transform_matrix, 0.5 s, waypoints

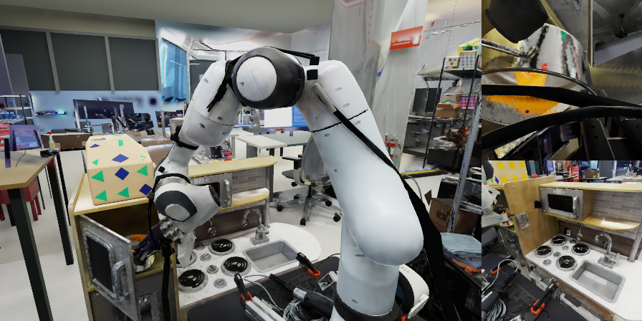R 452 455 269, 35 69 -63, -91 40 -7, 9. Camera -315 433 769, 88 -40 -26, -41 -91 0
matrix: -0.211 -0.912 0.352 0.452 -0.603 0.405 0.688 0.455 -0.770 -0.067 -0.635 0.269; gripper: 0.009

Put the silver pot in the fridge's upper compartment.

matrix: -0.288 -0.813 0.506 0.494 -0.589 0.567 0.576 0.461 -0.755 -0.133 -0.642 0.252; gripper: 0.000
